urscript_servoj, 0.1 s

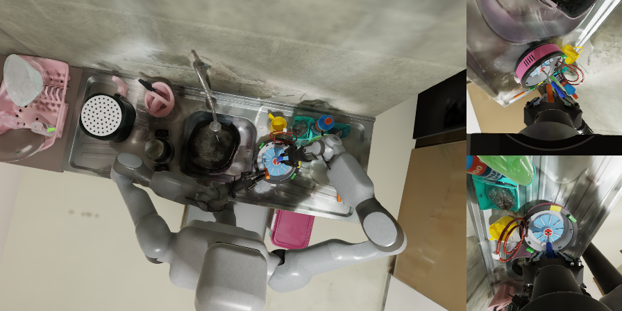R joints 71 44 -128 99 -123 -2 53, 398 -182 154, -14 43 -89, -97 -26 3, 20. L joints 4 -48 82 -128 157 -23 37, 326 -127 160, 57 -77 -30, 75 33 57, 19. Camera 263 3 1490, 8 2 -100, 20 -98 0
servoj([1.2345, 0.7754, -2.2367, 1.7351, -2.1434, -0.0409, 0.9266]) # right
rq_move(198) # right
servoj([0.0652, -0.8431, 1.4377, -2.2291, 2.7466, -0.4024, 0.6378]) # left
rq_move(201) # left

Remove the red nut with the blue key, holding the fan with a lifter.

servoj([1.2296, 0.7781, -2.2371, 1.7342, -2.1408, -0.0359, 0.9228]) # right
rq_move(255) # right
rq_move(255) # left
